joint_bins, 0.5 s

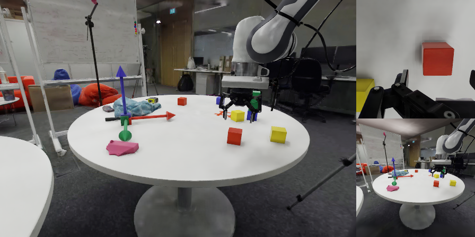R joints 13 19 -5 -128 2 147 71, 545 73 85, 0 -1 -100, 91 42 0, 89. Camera 236 660 308, 70 -64 -32, -67 -74 0

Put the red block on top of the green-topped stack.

128 128 128 128 128 128 127 255
